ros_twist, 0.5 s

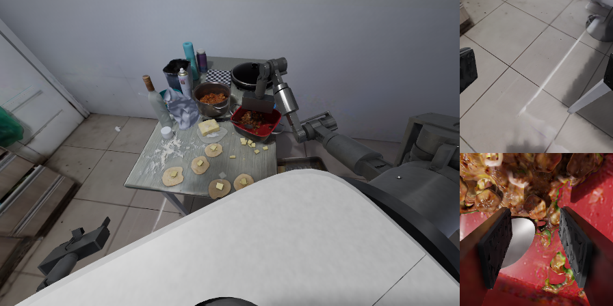R 611 -485 67, 12 -8 -99, -65 -76 -2, 34. L 436 431 -24, 76 0 -65, 0 -100 0, 94. Base. Head -27 55. Camera 55 -30 715, 51 -26 -82, -46 -89 0

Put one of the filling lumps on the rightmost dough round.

right_twist: {linear: {x: 0.021, y: -0.005, z: -0.027}, angular: {x: 0.00, y: -0.03, z: -0.01}}
right_gripper: {position: 0.033}
left_twist: {linear: {x: 0.000, y: 0.000, z: 0.000}, angular: {x: 0.00, y: 0.00, z: 0.00}}
left_gripper: {position: 0.094}
cmd_vel: {linear: {x: 0.000, y: 0.000}, angular: {z: 0.000}}
head: {pan: 0.00, tilt: 0.00}
